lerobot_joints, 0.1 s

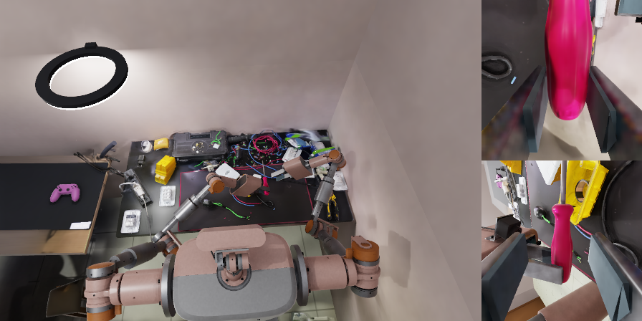R joints 135 -92 -59 -70 38 124 1, 505 -223 169, 1 83 -55, 0 -55 -83, 41. L joints -116 -106 139 -82 -44 64 -52, 452 -167 133, 1 -84 -55, 0 -55 84, 24. Camera -158 -16 1353, 55 -3 -84, -7 -100 -1
{"right_j1.pos": 135.2, "right_j2.pos": -92.2, "right_j3.pos": -59.2, "right_j4.pos": -70.3, "right_j5.pos": 37.7, "right_j6.pos": 124.1, "right_j7.pos": 0.5, "right_grip.pos": 53, "left_j1.pos": -116.4, "left_j2.pos": -105.9, "left_j3.pos": 139.0, "left_j4.pos": -82.0, "left_j5.pos": -43.7, "left_j6.pos": 63.7, "left_j7.pos": -52.3, "left_grip.pos": 31}

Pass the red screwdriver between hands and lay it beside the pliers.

{"right_j1.pos": 133.7, "right_j2.pos": -94.0, "right_j3.pos": -60.6, "right_j4.pos": -69.2, "right_j5.pos": 36.7, "right_j6.pos": 121.0, "right_j7.pos": -0.2, "right_grip.pos": 52, "left_j1.pos": -116.4, "left_j2.pos": -105.9, "left_j3.pos": 139.0, "left_j4.pos": -82.0, "left_j5.pos": -43.8, "left_j6.pos": 63.6, "left_j7.pos": -52.3, "left_grip.pos": 7}
